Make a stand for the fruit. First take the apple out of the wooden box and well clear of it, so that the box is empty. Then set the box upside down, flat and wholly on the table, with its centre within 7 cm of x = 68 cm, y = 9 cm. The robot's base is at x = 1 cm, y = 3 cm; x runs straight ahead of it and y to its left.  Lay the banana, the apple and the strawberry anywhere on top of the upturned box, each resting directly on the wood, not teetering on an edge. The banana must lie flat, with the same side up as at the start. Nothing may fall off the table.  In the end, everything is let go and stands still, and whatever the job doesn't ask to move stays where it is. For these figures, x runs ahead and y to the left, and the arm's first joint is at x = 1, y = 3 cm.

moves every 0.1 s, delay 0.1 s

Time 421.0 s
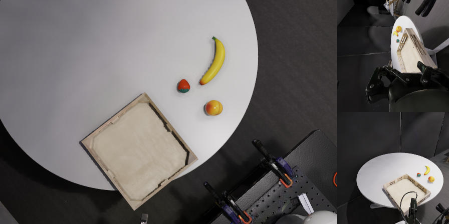C584 R479833201515525596494597476084e533717158

R473534473512497498500
R470540473513497498500
R473550479514497498500
R477556486513497498500
R481556493513497499500
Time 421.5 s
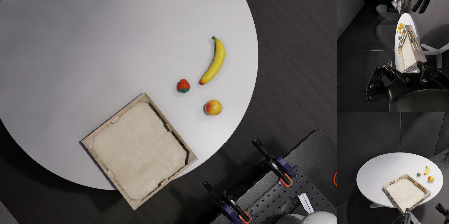C584 R473843193514512598499599488084e528735151

R483547498511497500500
R484539501508496501500
R485532501506496501500
R485526501505496501500
R486522501505496502500
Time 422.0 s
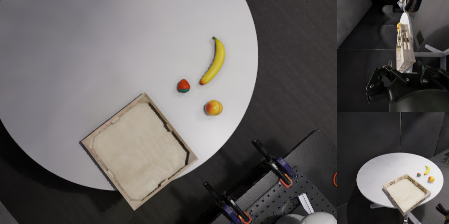C584 R472855193514504599502600496084e526753147

R487520501504496502500
R488519501504496502500
R489518501504495502500
R490517501503495502500
R490517501503495502500
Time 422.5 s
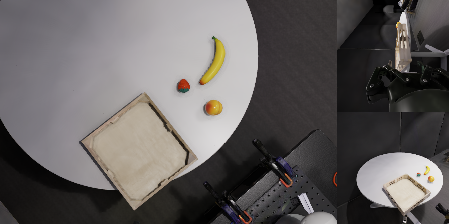C584 R472860194514502599502600498084e526760147

R490514501503495502500
R489512501503495502500
R489510500503495502500
R490508500502495502500
R490507500502495502500
